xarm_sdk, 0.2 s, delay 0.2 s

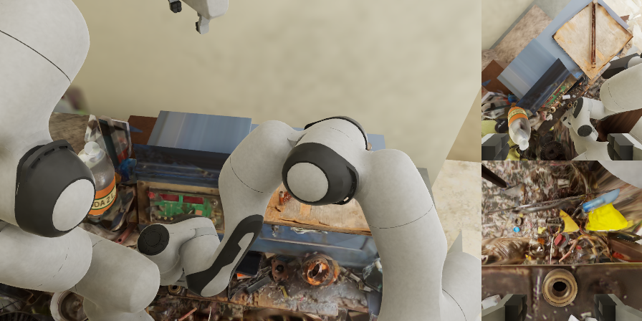R 152 236 42, 18 1 -98, 1 100 1, 53. L 313 168 718, 0 0 -100, -73 -68 0, 77. Camera -385 -14 1090, 69 9 -72, 13 -99 0
right.set_servo_cartesian([151.9, 236.1, 42.5, 179.1, 10.3, 179.0])
right.set_gripper_position(576)
left.set_servo_cartesian([312.9, 168.0, 718.3, -179.9, 0.1, -47.1])
left.set_gripper_position(843)

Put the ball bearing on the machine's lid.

right.set_servo_cartesian([157.2, 239.5, 12.6, 179.1, 10.1, 178.7])
right.set_gripper_position(606)
left.set_servo_cartesian([312.8, 168.3, 717.1, -179.9, 0.1, -47.0])
left.set_gripper_position(850)
